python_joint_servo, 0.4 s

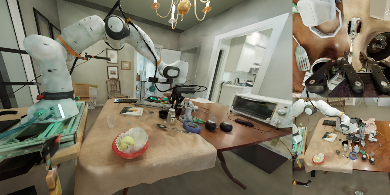R joints -4 52 -12 -78 20 129 -98, 730 -141 88, 6 11 -99, -96 29 -2, 34. Camera 188 -659 323, 46 86 -24, 89 -46 6
arm.servo_j([-0.071, 0.913, -0.203, -1.355, 0.353, 2.260, -1.706])
arm.gripper.move(0.034)

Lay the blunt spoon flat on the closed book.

arm.servo_j([-0.074, 0.917, -0.208, -1.352, 0.338, 2.235, -1.683])
arm.gripper.move(0.035)
